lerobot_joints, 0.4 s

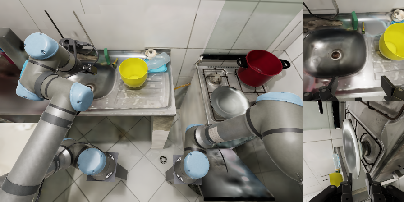R joints -10 -68 101 -56 -55 -68, 228 -624 817, 71 62 -34, -33 -12 -93, 30. L joints 71 -125 112 -100 -82 -17, 374 303 1053, 44 -1 -90, -1 -100 1, 88. Camera -100 -21 1642, 49 0 -87, 3 -100 2
{"right_j1.pos": -10.0, "right_j2.pos": -67.6, "right_j3.pos": 101.0, "right_j4.pos": -56.3, "right_j5.pos": -54.7, "right_j6.pos": -68.5, "right_grip.pos": 34, "left_j1.pos": 70.5, "left_j2.pos": -125.1, "left_j3.pos": 111.5, "left_j4.pos": -99.9, "left_j5.pos": -81.5, "left_j6.pos": -17.4, "left_grip.pos": 100}

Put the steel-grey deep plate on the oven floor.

{"right_j1.pos": -10.1, "right_j2.pos": -66.8, "right_j3.pos": 101.2, "right_j4.pos": -56.5, "right_j5.pos": -54.5, "right_j6.pos": -69.3, "right_grip.pos": 34, "left_j1.pos": 70.5, "left_j2.pos": -125.1, "left_j3.pos": 111.5, "left_j4.pos": -99.9, "left_j5.pos": -81.5, "left_j6.pos": -17.4, "left_grip.pos": 100}
